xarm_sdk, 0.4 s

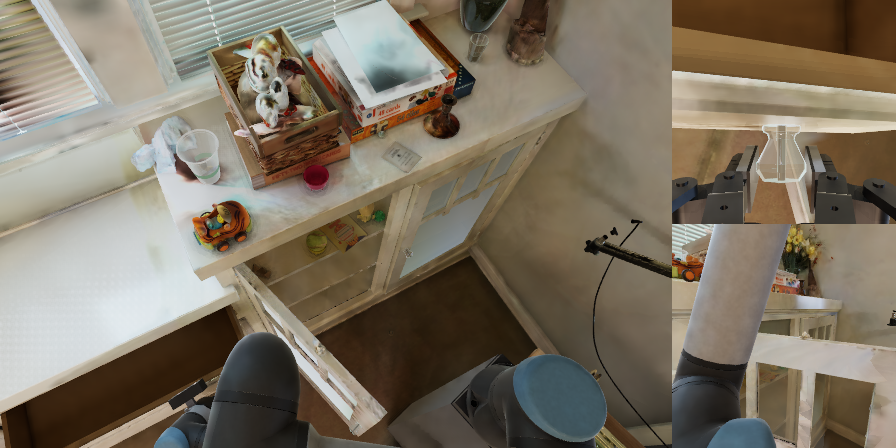R 446 417 16, 27 -42 -86, -21 -90 38, 27. Camera 158 291 1256, 35 -31 -89, -65 -76 1
arm.set_servo_cartesian([445.6, 417.4, 16.4, 156.5, -19.5, -4.7])
arm.set_gripper_position(269)

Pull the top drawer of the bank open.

arm.set_servo_cartesian([428.1, 419.8, 14.5, 156.6, -18.6, -4.8])
arm.set_gripper_position(246)
